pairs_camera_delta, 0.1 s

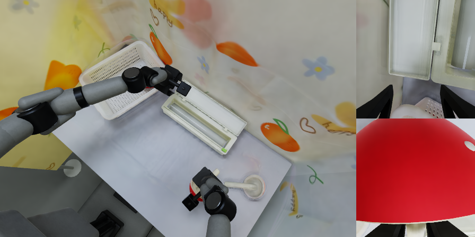R 116 236 758, 14 15 98, -69 -70 20, 21. L -10 -135 827, 40 15 90, -51 85 8, 54. Camera 897, 0 -29 -96

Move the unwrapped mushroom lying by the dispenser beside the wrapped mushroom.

R: position x=+29 y=+26 z=-7 rotation rx=+0.4 ry=+2.7 rz=+7.6 grip=-21 | L: position x=+0 y=+0 z=+0 rotation rx=+0.0 ry=-0.1 rz=+0.0 grip=+1
